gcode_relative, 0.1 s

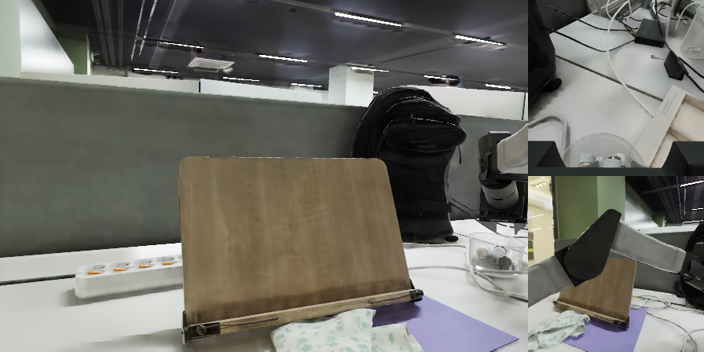R 475 -497 98, 34 -81 -47, -90 -43 8, 35. Camera -9 322 281, 91 -41 -10, -40 -91 3

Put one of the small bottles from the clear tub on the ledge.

G91 G1 X-0.2 Y0.0 Z-2.4 A0.0 B0.3 C0.2 S34.0
